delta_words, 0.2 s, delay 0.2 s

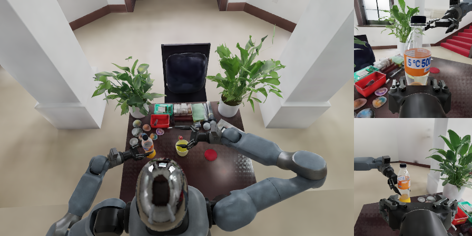R -11 979 511, -92 34 19, 20 0 98, 102. L -184 1085 492, 82 35 46, 49 -1 -87, 57. Camera 1299, -1 84 55, 100 2 0

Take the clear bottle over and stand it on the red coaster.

R left 5 down 2 away 1 tipaway 0 close 7 L right 52 up 6 away 18 cw 1 close 22
